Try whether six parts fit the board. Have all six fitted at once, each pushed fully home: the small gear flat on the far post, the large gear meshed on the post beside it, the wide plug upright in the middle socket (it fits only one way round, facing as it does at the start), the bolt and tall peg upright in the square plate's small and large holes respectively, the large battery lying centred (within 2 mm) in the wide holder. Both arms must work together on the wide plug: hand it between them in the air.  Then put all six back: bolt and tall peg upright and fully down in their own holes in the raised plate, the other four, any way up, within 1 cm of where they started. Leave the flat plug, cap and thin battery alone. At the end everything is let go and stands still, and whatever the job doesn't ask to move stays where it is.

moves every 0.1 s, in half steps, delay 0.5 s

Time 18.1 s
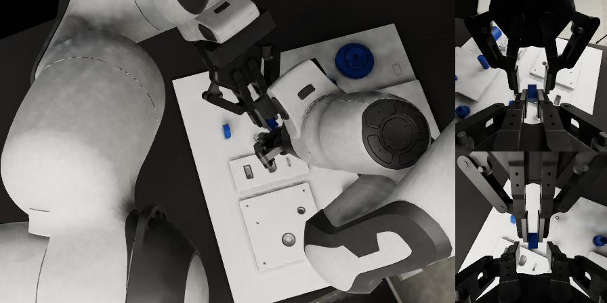C572 R518731331472590533577500564038e570589264 L515729334546570445423500436012e470633263

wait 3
R518494480496502500500
R534488459493504501500
R554486447489512499500
R571484445486520497500
R577486460482542490500
R580488475478562486500
R574490486476576482500
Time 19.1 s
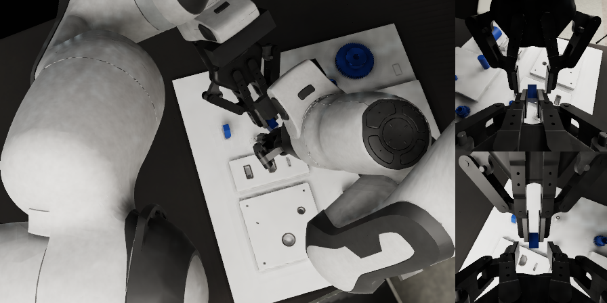C572 R518731330471590532576501564039e571589264 L515729334546570445423500436012e469633263

R563492484470582484500e541486429
R556492476469586485500
R555494475470584488500
R560496482476584489540
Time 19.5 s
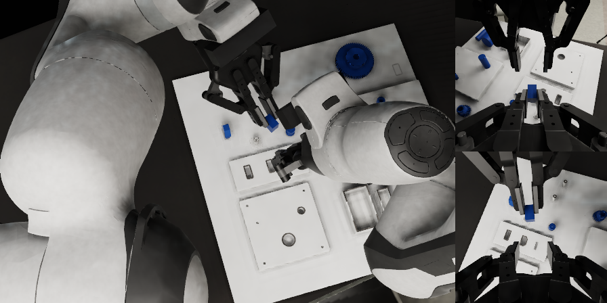C572 R528732324477593528585506552039e576587259 L515729335546570446424500435012e469633263

R562496491481586492540
R566498492490588493540 L501502489502512501490
R571498491497590494535 L506506481501522503490
R575500491501590494527 L510506474501532503490
